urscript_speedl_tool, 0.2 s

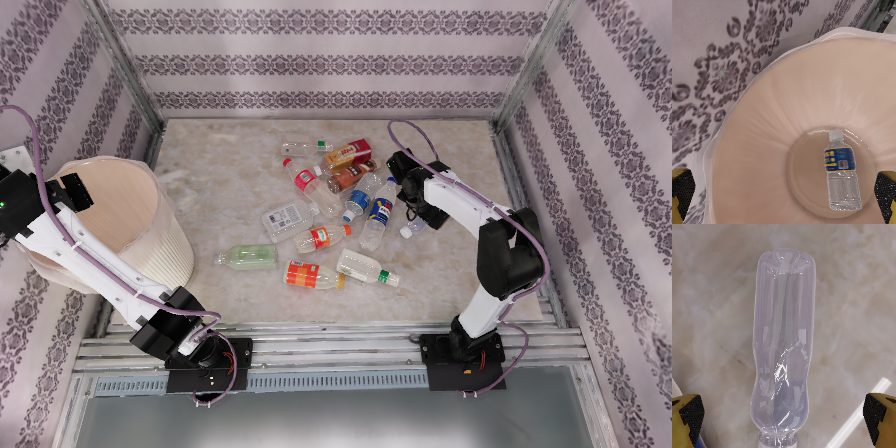R 256 845 531, 37 87 32, 68 -2 -73, 82. L -512 573 360, -48 72 50, 81 14 58, 92. Camera 950, 2 87 49, 100 -2 0

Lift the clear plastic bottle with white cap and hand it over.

speedl(in_tool([0.000, 0.000, 0.000, 0.00, 0.00, 0.00]), a=5) # right
rq_move(31) # right
speedl(in_tool([0.003, -0.001, -0.001, -0.01, -0.01, 0.00]), a=5) # left
rq_move(0) # left
